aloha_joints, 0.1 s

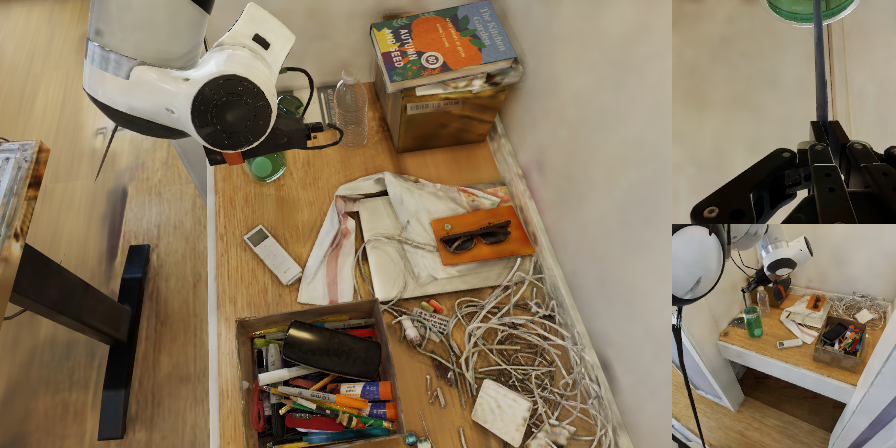R joints -36 27 39 -103 40 109 -117, 598 171 285, -14 81 -57, -99 -17 0, 9. Camera 720 -371 769, 3 46 -89, 100 -7 0
[-0.630, 0.470, 0.676, -1.799, 0.706, 1.901, -2.050, 0.10]

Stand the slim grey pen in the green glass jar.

[-0.602, 0.555, 0.661, -1.805, 0.679, 1.967, -2.090, 0.00]
